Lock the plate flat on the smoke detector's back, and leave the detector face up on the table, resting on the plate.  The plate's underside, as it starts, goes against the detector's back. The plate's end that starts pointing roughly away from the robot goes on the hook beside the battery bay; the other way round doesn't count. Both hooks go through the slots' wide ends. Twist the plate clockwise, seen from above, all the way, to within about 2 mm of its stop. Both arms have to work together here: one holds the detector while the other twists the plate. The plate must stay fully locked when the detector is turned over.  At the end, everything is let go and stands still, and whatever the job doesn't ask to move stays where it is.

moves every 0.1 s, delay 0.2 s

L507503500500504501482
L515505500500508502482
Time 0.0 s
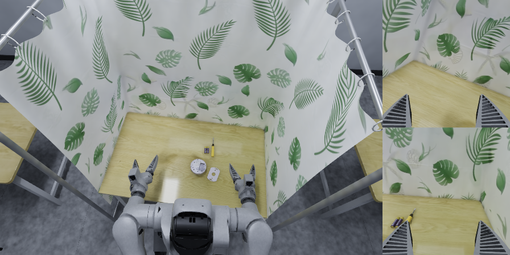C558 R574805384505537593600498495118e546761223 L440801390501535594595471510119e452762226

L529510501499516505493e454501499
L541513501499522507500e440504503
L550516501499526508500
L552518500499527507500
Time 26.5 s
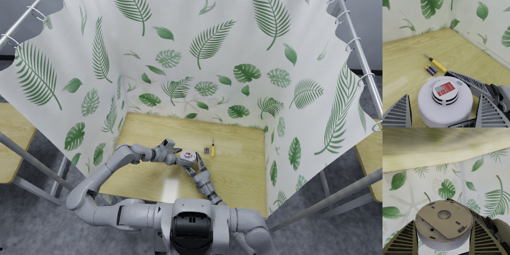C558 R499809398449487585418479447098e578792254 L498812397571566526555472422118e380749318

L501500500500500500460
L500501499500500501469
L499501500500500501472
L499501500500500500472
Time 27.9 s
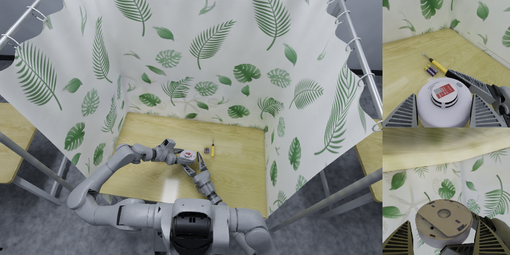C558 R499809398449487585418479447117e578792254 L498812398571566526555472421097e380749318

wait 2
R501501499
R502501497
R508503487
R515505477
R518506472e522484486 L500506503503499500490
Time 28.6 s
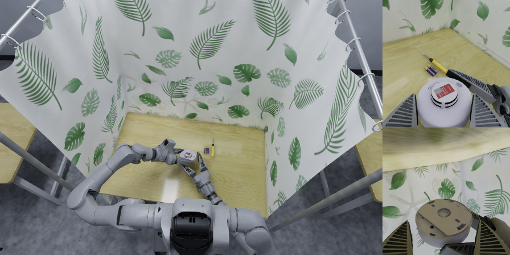C558 R499809397449486585418479447118e579791253 L498812398570566526555472421097e380749318

R519506471e523483487 L499512507505498500490
R515505478 L499521511509498499490
R512503486 L497528515513497499490
R510501491 L499528510511497498490
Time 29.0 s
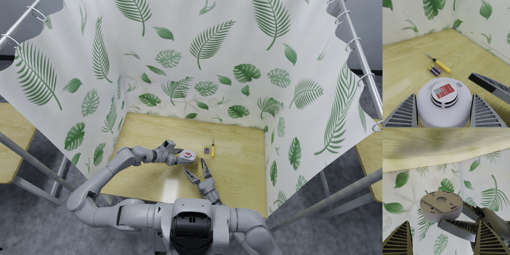C558 R505810387448486584418480446118e585786249 L498816401570564532557478421097e380751316

R509501493 L500529508510498498490
R509501495 L499527510510498498490
R508500495 L499522509509498498490
R506500496 L500515508507498498490e506517490
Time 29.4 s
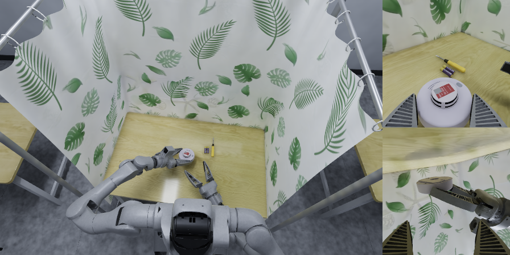C558 R508810383448486584418480446118e587783246 L496827407569557545559491420097e381756309

R505501498 L500512505504498498490e506515493
R505501500 L501511503502499499490
R504501500 L501510503
R504501500 L500506505502499499490
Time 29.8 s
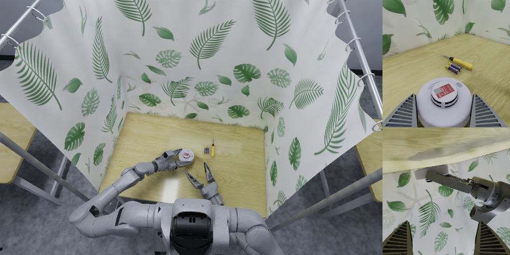C558 R509809381448487584418480446118e588782245 L496835409569552551561497421097e382761306

R504501500e506498502 L500503505503499499490
R504501500e507498503 L500504503
L500504502
L501503502
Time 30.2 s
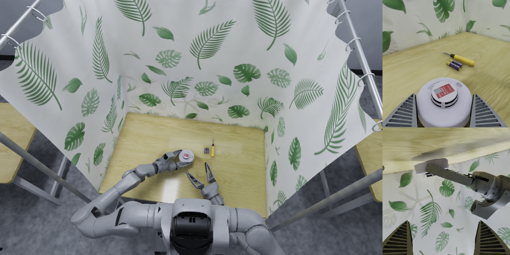C558 R510810381449487585418479447118e589782245 L496838410569551552561498421097e383764305

L501502503
L501501503
L501499503
L501497503
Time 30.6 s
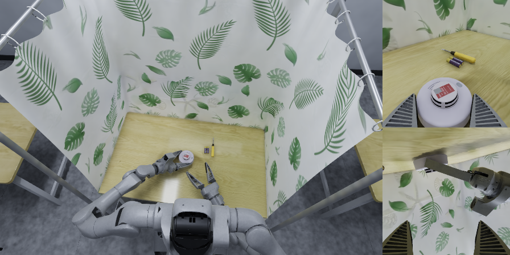C558 R510809381449487585418479447118e590782246 L496841410568551552562498421097e384765305

L500497503
L500497502
L501497502
L500498502
L500498501
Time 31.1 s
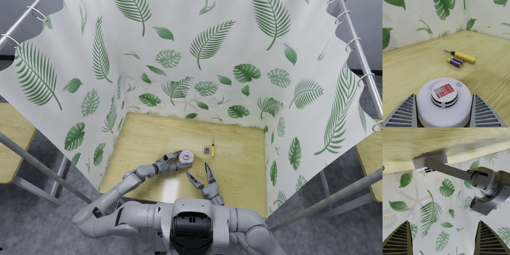C558 R510809381449487585418479447118e590781246 L496841410569551552562498421097e384765305

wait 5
L500501500
L500503500
L500503500
L500504500
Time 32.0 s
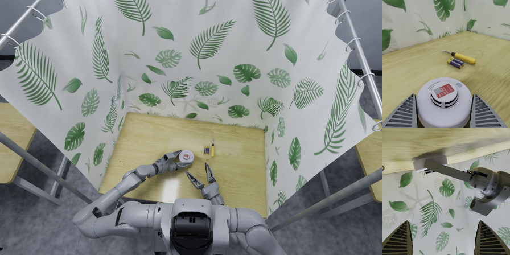C558 R510809381449487585418479447118e590781246 L496840410569550553562499421097e384765305

L501503500
L501502500
L501502499
L501503499
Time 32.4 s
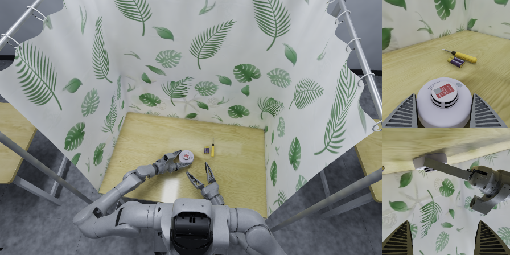C558 R510809381449487585418479447118e590781246 L496841411568550553562499421097e384766305

L501503499
L500500500
hold
hold
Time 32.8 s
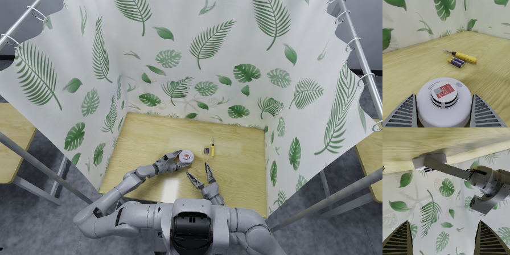C558 R510809381449487585418479447118e590781246 L496841411569550553562499421097e384766305

hold
L500500500500500500524
L500500500500500500524
L500500500500500500520
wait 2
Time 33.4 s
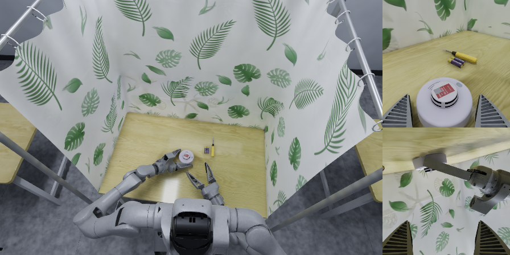C558 R510809381449487585418479447118e590781246 L496841411569550553562499421117e384766305

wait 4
L497498497
L494496495
L487490487
L480484481
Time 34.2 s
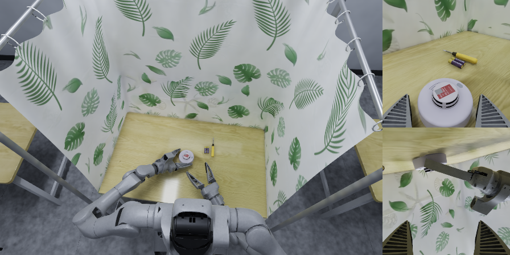C558 R510809381449487585418479447118e590781246 L495840411569550553562499421118e383764304

L477480473
L476478469
L483488470e494478470
L490499471496501500500e499494471
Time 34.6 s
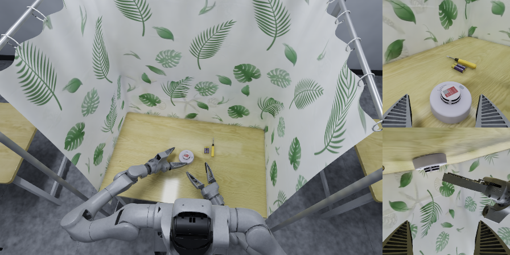C558 R510809381449487585418479447118e590781246 L485828408568548555563501422118e379752299

L493502485
L499506491
L500504497
L499503498
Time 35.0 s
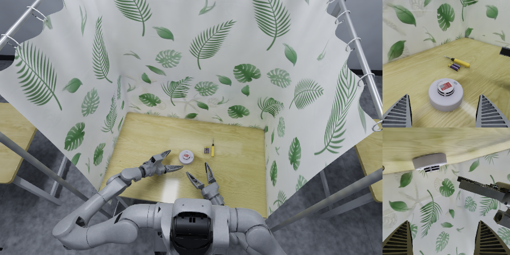C558 R510809381449487585418479447118e590781246 L481825400569549554562499422118e377747290

L499503498
L499503498
L500502499
hold
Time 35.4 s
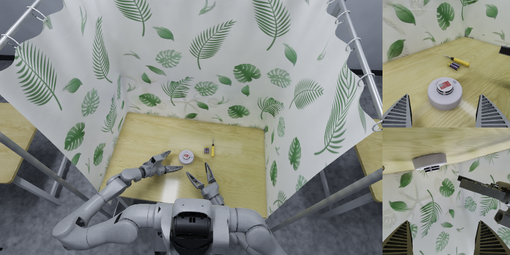C558 R510809381449487585418479447118e590781246 L481826400569550553562499422118e377747290

hold
hold
hold
hold
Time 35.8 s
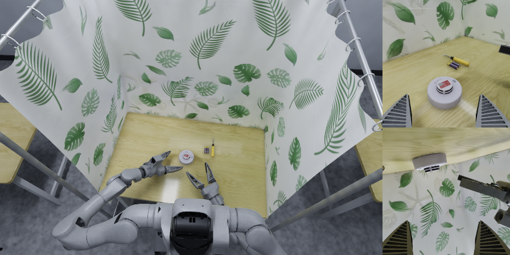C558 R510809381449487585418479447118e590781246 L481826400568550553562499421118e377747290

hold
hold
hold
hold
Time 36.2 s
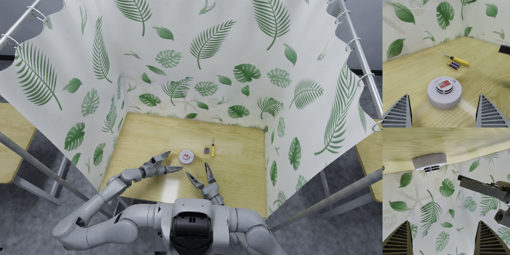C558 R510809381449487585418479447118e590781246 L481826400569550553562499421118e377747290

hold
hold
hold
hold
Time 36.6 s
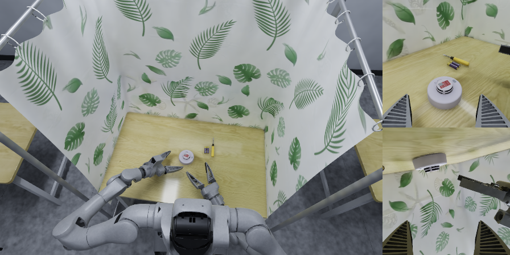C558 R510809381449487585418479447118e590781246 L481826400568550553562499421118e377747290

hold
hold
hold
hold
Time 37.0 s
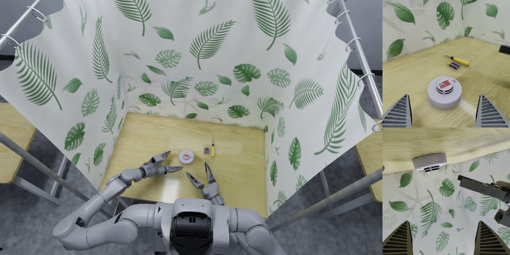C558 R510809381449487585418479447118e590781246 L481826400568550553562499421118e377747290

done
